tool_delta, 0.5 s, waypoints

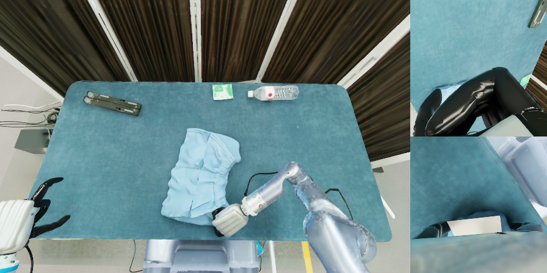R 72 736 -36, 1 100 2, -65 2 -76, 84, tips -22 76 135, -30 148 140, -33 76 90, -45 76 72, -61 78 61. L -376 510 15, 37 80 47, -1 -50 86, 97, tips -2 70 138, 10 155 138, 18 75 89, 32 78 73, 50 79 67. Camera 751, 0 93 36, 100 0 0

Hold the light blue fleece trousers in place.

R501498497500500500461 L448520557521507535500
